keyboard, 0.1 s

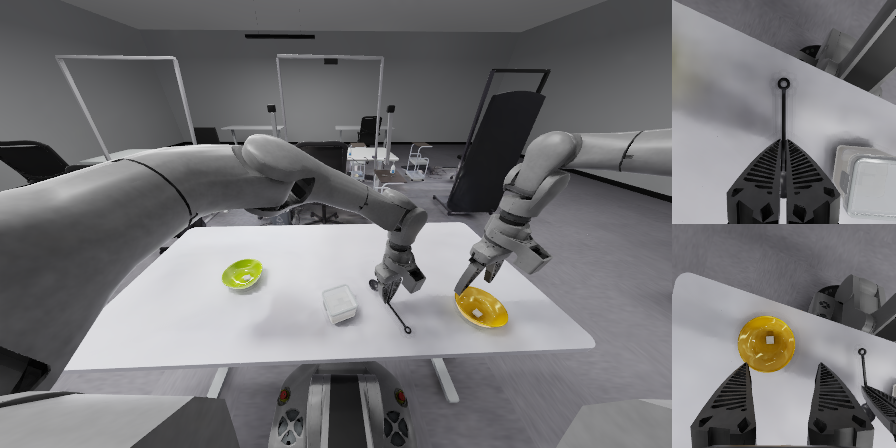R 433 482 390, 0 100 0, -94 0 -35, 119. L 176 575 405, -1 100 0, -90 0 -44, 6. Base. Camera 616, 0 55 84, 100 0 0

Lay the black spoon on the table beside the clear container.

L> f5 x5
